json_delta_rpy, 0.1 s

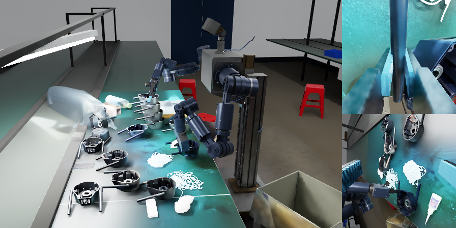R 418 -46 315, 31 77 -56, 10 -61 -78, 92. L 250 249 66, -13 -29 -95, 14 -95 27, 12. Camera 490 1835 884, -10 -93 -34, -99 11 0

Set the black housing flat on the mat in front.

{"left": {"position": {"x": -1.0, "y": 0.3, "z": -0.3}, "grip": 0.00}}
